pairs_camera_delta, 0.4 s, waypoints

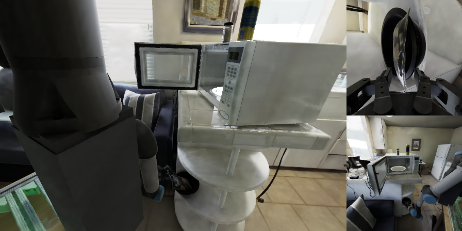R -14 407 944, 77 45 45, -58 78 23, 40. Camera 857, 4 -90 -43

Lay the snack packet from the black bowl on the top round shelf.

position x=+3 y=+2 z=+2 rotation rx=-0.1 ry=+0.0 rz=-0.1 grip=-40
